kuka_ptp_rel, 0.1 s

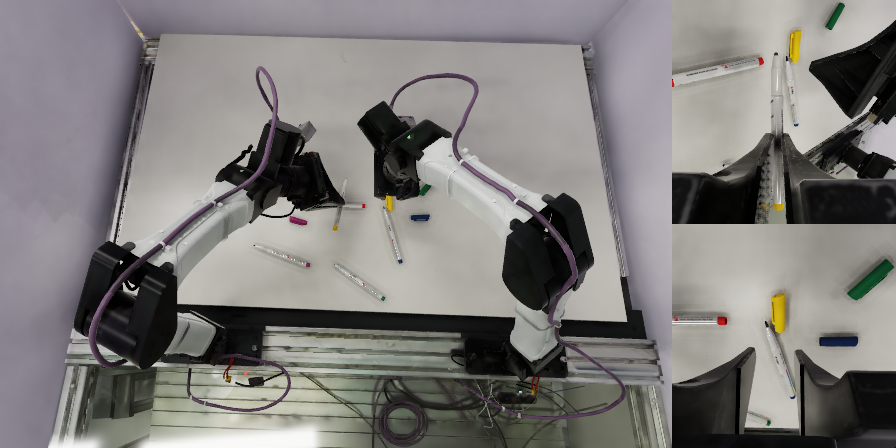R joints 38 118 93 -54 9 35, 325 -55 70, 25 0 -97, 4 -100 1, 31. L joints -25 91 55 -18 25 -45, 292 62 111, 31 -62 -72, 8 -74 67, 9. Camera 3 47 880, 29 2 -96, 4 -100 -1

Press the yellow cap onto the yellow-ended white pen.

R: PTP_REL {A1 -0.41, A2 0.68, A3 -0.62, A4 1.50, A5 -0.04, A6 -0.26}
R: GRIP(32.0)
L: GRIP(0.0)
